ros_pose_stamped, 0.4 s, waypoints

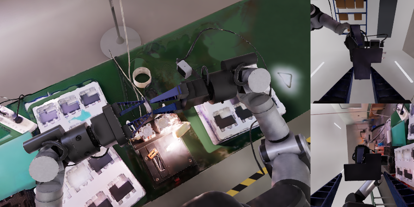R 380 -100 414, 26 97 0, 0 0 -100, 90. L 383 -76 419, 0 -100 0, 100 0 0, 38. Camera 193 -5 997, 31 -17 -94, -47 -88 0
right_pose: {position: {x: 0.3796, y: -0.1002, z: 0.4144}, orientation: {x: -0.701, y: 0.091, z: -0.093, w: 0.701}}
right_gripper: {position: 0.0904}
left_pose: {position: {x: 0.3827, y: -0.0760, z: 0.4191}, orientation: {x: 0.498, y: 0.501, z: -0.500, w: 0.500}}
left_gripper: {position: 0.0379}

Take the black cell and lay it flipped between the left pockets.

right_pose: {position: {x: 0.3811, y: -0.0952, z: 0.4135}, orientation: {x: -0.701, y: 0.091, z: -0.092, w: 0.702}}
right_gripper: {position: 0.0896}
left_pose: {position: {x: 0.3829, y: -0.0759, z: 0.4190}, orientation: {x: 0.499, y: 0.501, z: -0.500, w: 0.500}}
left_gripper: {position: 0.0270}
